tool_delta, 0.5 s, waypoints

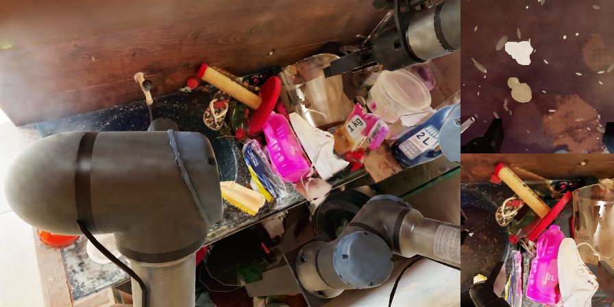R 322 383 447, -22 88 43, 90 1 43, 88. L -120 911 428, -22 97 13, -10 11 -99, 86. Camera 794, 17 86 48, 98 -20 0

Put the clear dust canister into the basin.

L490458321500500500499
